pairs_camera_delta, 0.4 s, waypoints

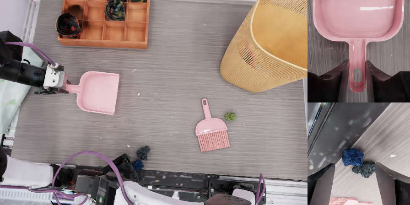R -74 228 683, -3 18 98, -53 -83 13, 64. L -285 -50 650, 69 20 70, -11 98 -18, 25. Camera 751, 0 -18 -98

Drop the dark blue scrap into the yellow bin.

R: position x=+6 y=+6 z=+19 rotation rx=-0.3 ry=+2.3 rz=-0.5 grip=-14 | L: position x=+0 y=+0 z=+0 rotation rx=+0.1 ry=-0.1 rz=+0.2 grip=-25
